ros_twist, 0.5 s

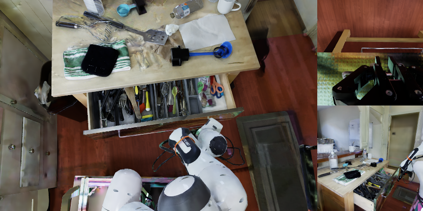R 328 -318 -134, 34 6 -94, -17 99 0, 23. Camera 123 -124 933, 31 0 -95, 2 -100 0

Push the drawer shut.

twist: {linear: {x: 0.146, y: 0.027, z: 0.002}, angular: {x: 0.03, y: -0.19, z: 0.00}}
gripper: {position: 0.023}
